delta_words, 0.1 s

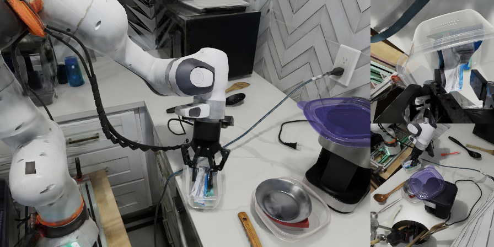R 38 536 488, -9 87 -49, 94 -8 -32, 43. Camera 592, -1 58 81, 100 2 0

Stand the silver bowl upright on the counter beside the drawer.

R right 6 up 50 tipaway 1 cw 1 tipright 4 close 7
